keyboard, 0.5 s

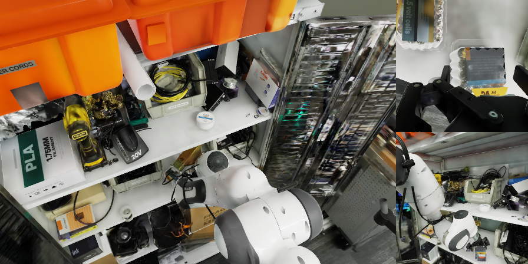R 10 1097 687, -16 87 47, 63 -27 73, 87. Camera 1150, 0 78 63, 100 -1 0

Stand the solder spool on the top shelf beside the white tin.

> a41 r17 s87 k5 q6 j5
